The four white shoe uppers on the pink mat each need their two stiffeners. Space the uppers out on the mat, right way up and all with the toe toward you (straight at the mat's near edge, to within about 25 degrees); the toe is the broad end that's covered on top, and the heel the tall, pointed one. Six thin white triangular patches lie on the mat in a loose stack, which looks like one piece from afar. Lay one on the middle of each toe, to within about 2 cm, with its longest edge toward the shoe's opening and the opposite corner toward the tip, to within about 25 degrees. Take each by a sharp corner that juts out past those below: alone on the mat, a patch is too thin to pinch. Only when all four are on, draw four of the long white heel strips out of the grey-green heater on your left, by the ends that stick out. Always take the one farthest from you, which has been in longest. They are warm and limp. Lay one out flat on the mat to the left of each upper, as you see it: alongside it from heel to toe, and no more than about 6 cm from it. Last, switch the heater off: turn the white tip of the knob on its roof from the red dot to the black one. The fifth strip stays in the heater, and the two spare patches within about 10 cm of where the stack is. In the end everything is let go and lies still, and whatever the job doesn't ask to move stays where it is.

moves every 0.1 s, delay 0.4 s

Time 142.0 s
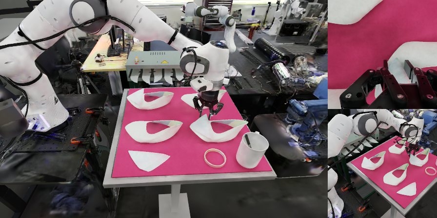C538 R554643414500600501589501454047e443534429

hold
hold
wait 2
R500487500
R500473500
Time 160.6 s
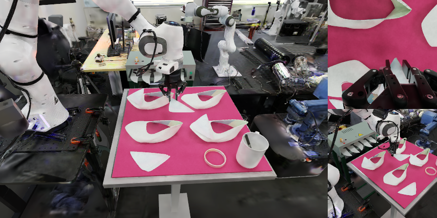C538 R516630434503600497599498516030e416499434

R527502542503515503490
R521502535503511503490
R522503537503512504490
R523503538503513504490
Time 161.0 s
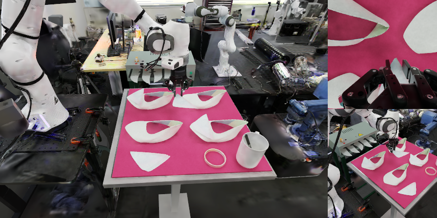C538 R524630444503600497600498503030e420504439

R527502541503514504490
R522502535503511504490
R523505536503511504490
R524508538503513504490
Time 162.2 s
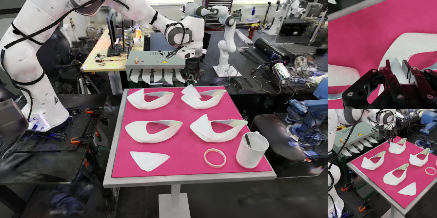C538 R544633470503600497595497470030e432524450

R502511508504502503490
R502510508504502503490
R502510508504502503490
R502510507504502503490
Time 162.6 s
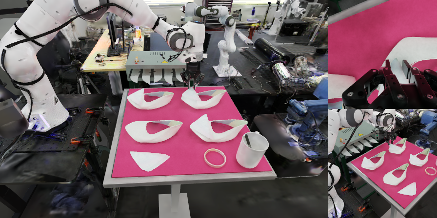C538 R545639472502600496595497469030e434529451

R501508507504502503490
R500505506504501503490
R500503506504501503490
R499502505504501503490
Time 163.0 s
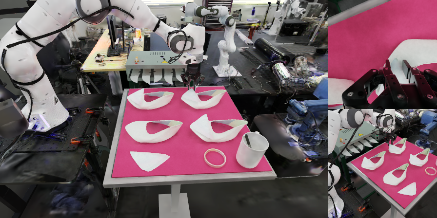C538 R546642472502600496595497468030e435532452

R499501505504501503490
R499501505504501503490
R498501504504501503490
R498501503503500503490
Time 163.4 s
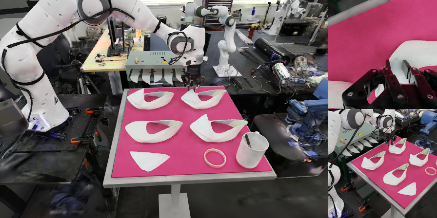C538 R546643473502600496595497468030e436533452

R498501502
R499501502
hold
hold
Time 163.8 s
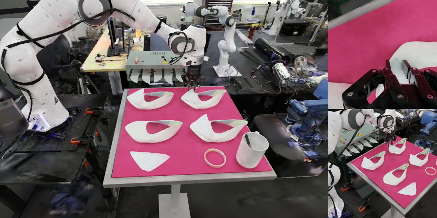C538 R546643473500600499594499465030e436534451

hold
hold
hold
hold
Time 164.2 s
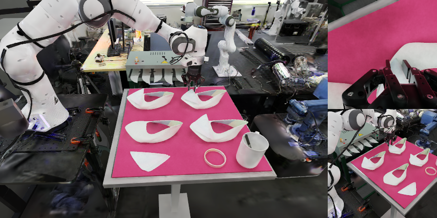C538 R546643474499600500594501466030e437534451

R499499500500500500514
R499499499500500500514
R499499499500500500514
R499499499500500500508
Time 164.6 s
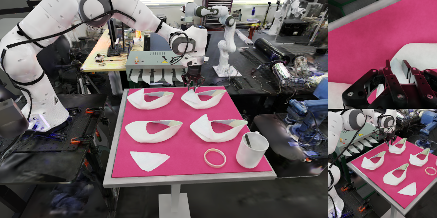C538 R546643474499600500594501467030e437535451

hold
hold
hold
hold
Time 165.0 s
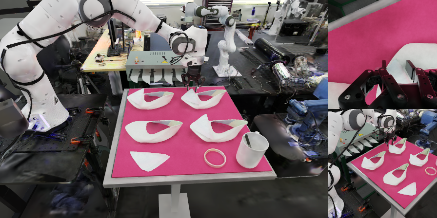C538 R546643474499600500594501467044e436534451

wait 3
R499485500
R500470500
R496454491500495499500
R493443482499490499500
R485455467499483500500
R478472455498478501500
R478489462497483501500
R477498460497482501500
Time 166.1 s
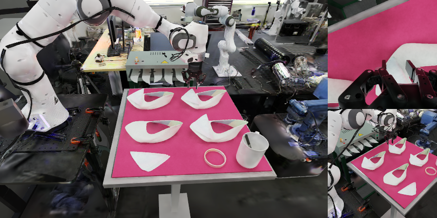C538 R547634474501600502596500470044e435530449

R478500461497479499500
R483500470498482498500
R482498467499481498500
R481496464499478497500
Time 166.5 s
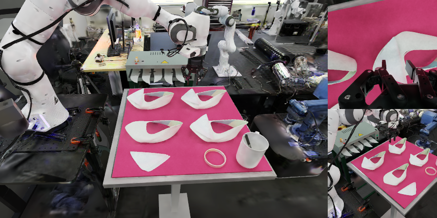C538 R543627463498600502599502488044e432521445

R485496471499482497500
R483496467499481497500
R482496463499478497500
R486496471498483497500
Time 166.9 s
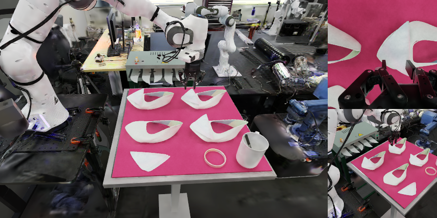C538 R538628454498600501600502509044e430515442

R484496466498481498500
R483495463498478498500
R487496471499482497500
R486496467499481497500
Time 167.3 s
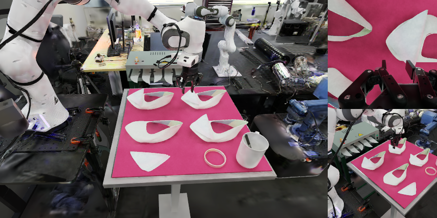C538 R534628444498600502596502528044e427511438

R484496463499478497500
R487496471498482497500
R486496466498481497500
R485495463498478497500
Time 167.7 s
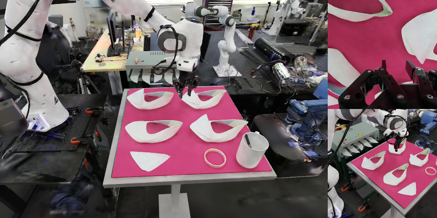C538 R530627435497600502589502545044e425507433

R488496471498483497500
R486495466498481497500
R485495463498478497500
R489496471498482497500
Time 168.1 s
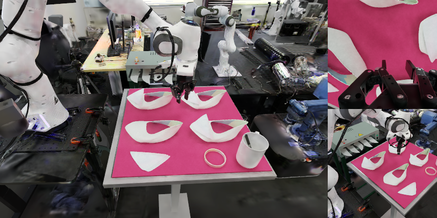C538 R526627426497600502578501562044e423504429

R487496466498481497505
R486496462498478497505
R489496470498483497500
R488495466498481497500
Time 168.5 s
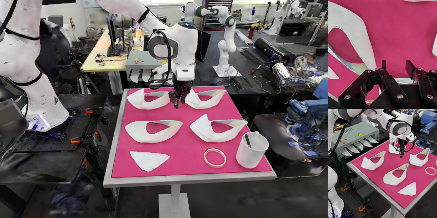C538 R521627416497600502565501576044e421501425

R487495462498478497500
R490495470498482497500
R488496465498481497500
R487496462498478496500
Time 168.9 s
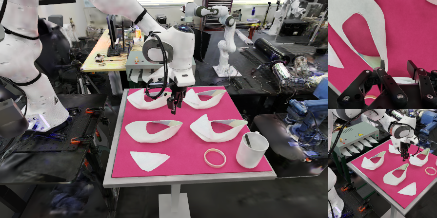C538 R517627407497600502550500587049e419499420

R490496470498483496500
R488496466498481497500
R487495462497478497500
R491495470497482497500
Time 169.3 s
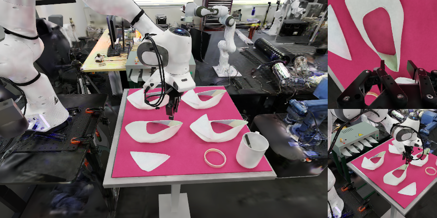C538 R513627398497600502531499595049e417497417

R489495465497481497500
R487495462497478497500
R491496469497483497500
R490496467497483497500
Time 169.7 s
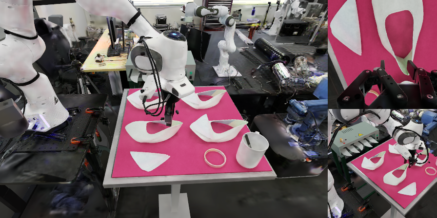C538 R509627388497600503512498599049e415496413

R491496469497483497500
R491496470497482497500
R494496476497487497500
R496496478497489497500
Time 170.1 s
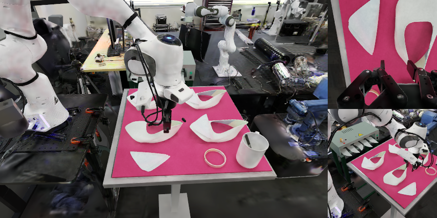C538 R505626379497600503495497600049e413495410

R497496481497490497500
R497496482497490497500
R498496483497492497500
R498496483497493497500
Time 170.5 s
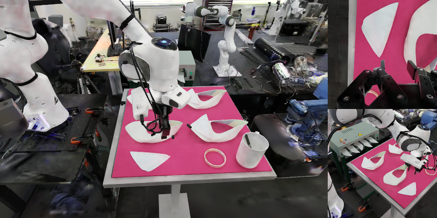C538 R502626372497600503480497598049e412495407

R498496484497493497500
R499496485497494497500
R499496485496494497500
R500496487496495498500
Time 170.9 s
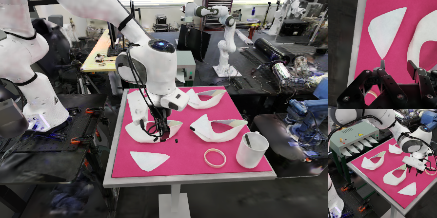C538 R501626369498600503473496596049e411495406

R500496490496497498500
R501496492497498498500
R502496493497499498500
R502496493497499498500
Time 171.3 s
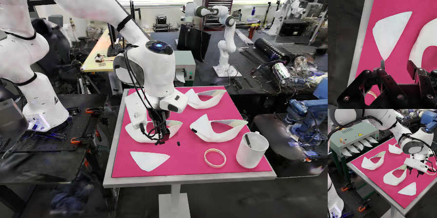C538 R499626366498600503467497594049e411495405

R502496493497499498500
R501496494497500498500
R500498497
R500499499
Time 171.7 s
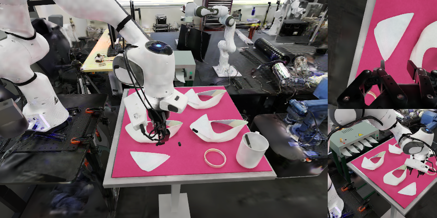C538 R499626366498600502465497594049e410494405

hold
hold
hold
hold
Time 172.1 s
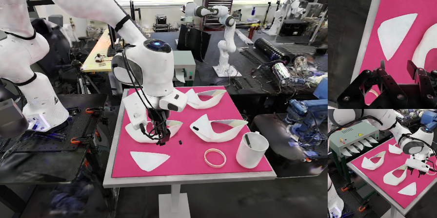C538 R500625364500600500464500593049e410494405

hold
hold
hold
R495501501500504500500
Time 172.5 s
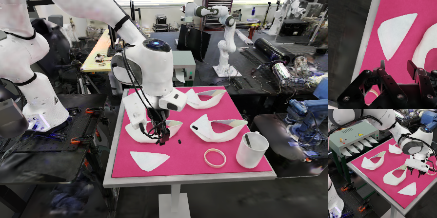C538 R500625364500600500465500594049e410494405

R490502502500509500500
R482503503500517500500
R476503504500522500500
R471503505500525500500
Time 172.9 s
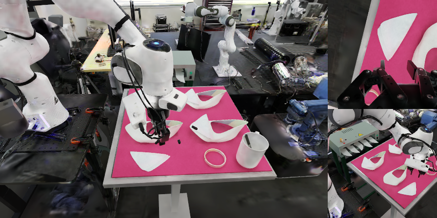C538 R500625364500600500466500594049e409494405

R469502506500527500500
R469501507500528499500
R469501508500528499500
R469500508500528499500
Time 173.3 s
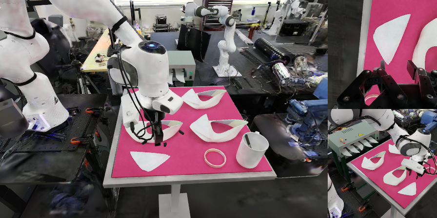C538 R494627365499600500485500599049e407492405

R469500508500528499500
R469500507500528499500
R470501507500528499500
R471512506500527500500
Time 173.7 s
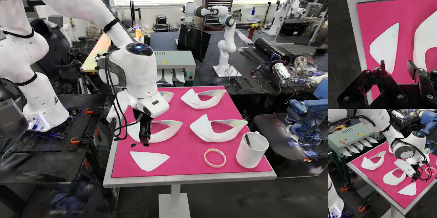C538 R486629367499600500514500599049e403490407

R473522506500525500500
R480521504500519500500
R488524502500512500500
R496525500500507500500
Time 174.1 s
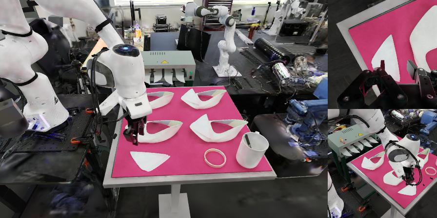C538 R478630369500600500538500593049e399488408

R501526498501505500500
R503526498501503500500
R504524498
R505521498
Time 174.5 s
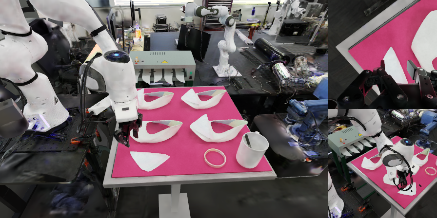C538 R471636371500600499554501584049e400488408

R505518497
R505516496501500500500
R505515496
R505515495
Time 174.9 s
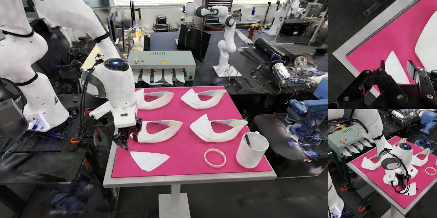C538 R470642371500600499557501582049e404490408

R506513495
R506510494
R507507494
R507505494
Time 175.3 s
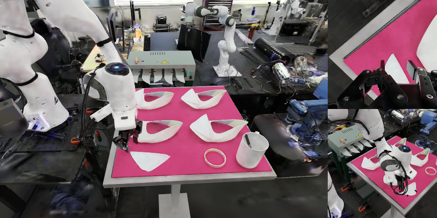C538 R470645372500600499558501582049e406491407

R507505494
R506505495
R504504497
R502503499
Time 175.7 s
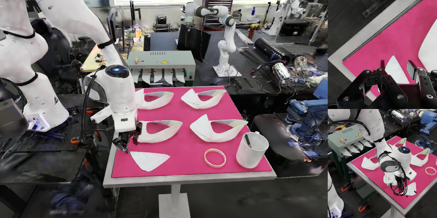C538 R470647371500600500558500582049e408492407

hold
hold
R499498501
R499498501
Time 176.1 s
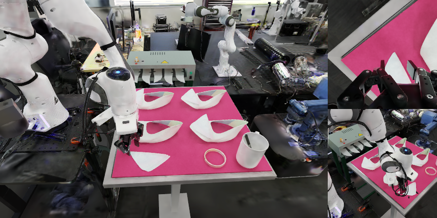C538 R472648370500600500557500582049e409493407

R499498501
R498498501
R498498501
R498498501
R498498501
R498498501
R499498501
R499498501
R499498501
R499498501
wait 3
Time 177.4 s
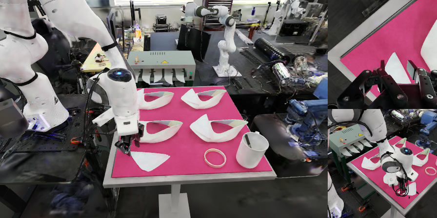C538 R472648370500600500557500582049e410494406

hold
hold
R499505500
R499509500
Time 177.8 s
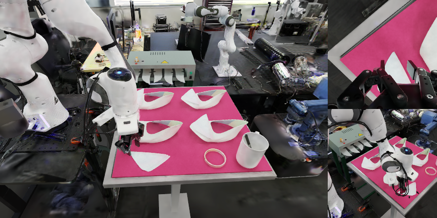C538 R472648370500600500557500582049e410493407

R500510500
R501513499
R503515498
R503517498
R504517497
R506517496
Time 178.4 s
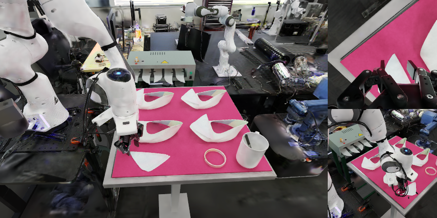C538 R471648371499600501557499582049e410494406

R507517495497499498500
R508515495497499498500
R508513495497499498500
R508511495
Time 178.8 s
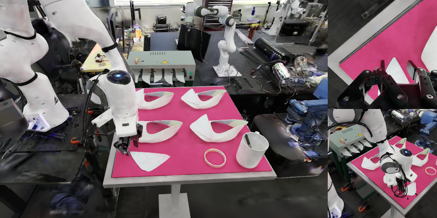C538 R470651371498600502558499582049e411494406

R508509495
R508508495
R508508496
R507508496
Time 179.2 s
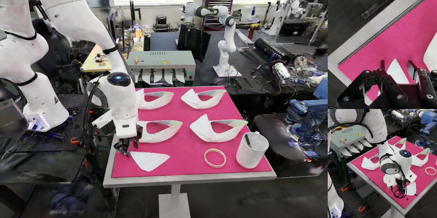C538 R470652371498600501557500582049e412495406

R505507497
R504504498
R502502499
hold
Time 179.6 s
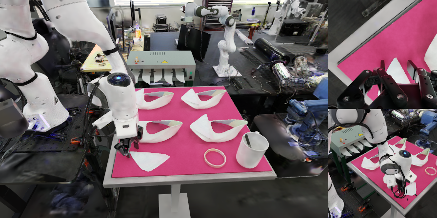C538 R471653371500600500557500582049e413496406

R500500500
hold
hold
hold
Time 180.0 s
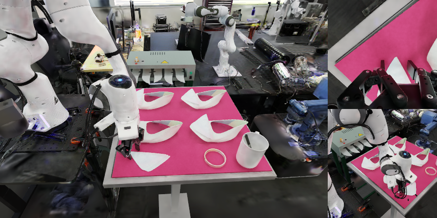C538 R471654370500600499557501582049e414497405

R500499500
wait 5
R500499500500500500460
R500499500500500500460
R499497500500500500460
R498495502500499500463
R497496504500499501468
R497496503500500501468
R497496503500500501468
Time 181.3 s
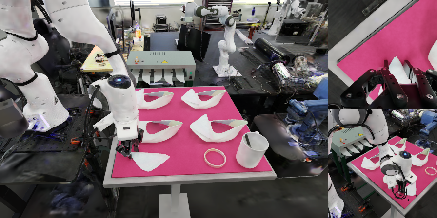C538 R471654369500600499557500582032e414497405

R497496503
R497496503
R497496503
R496496502
R496489502
R496482501
R496464501
R495448502
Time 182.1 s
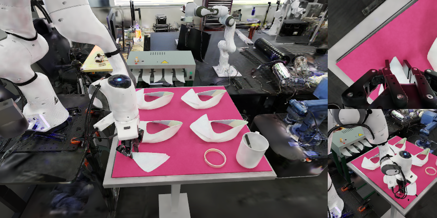C538 R472654370500600499557500582032e414496405

R494433503
R492424505
R490442506
R489463506
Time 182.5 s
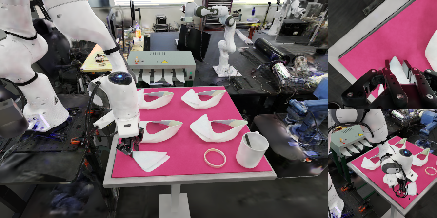C538 R473648369500600498556501583032e409494407

R488484506
R489497504
R491501503
R493501501
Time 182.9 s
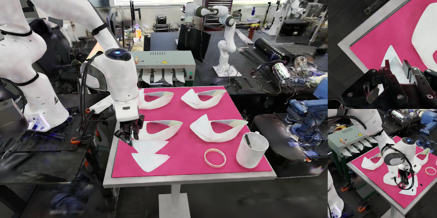C538 R474631369501600499556501583032e398487409

R495499500
R497498500
R499497500
R500497501
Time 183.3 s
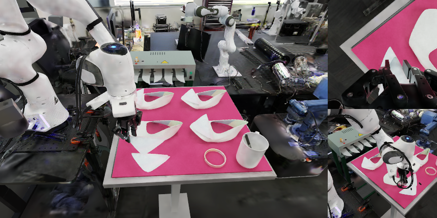C538 R471630370500600499557500582032e394486409

R500498501
hold
hold
hold
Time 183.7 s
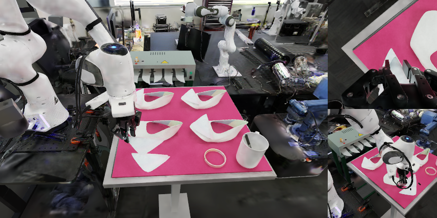C538 R471629370499600499557501582032e394485409

hold
hold
R502500505501505500490
R503500510501510500490
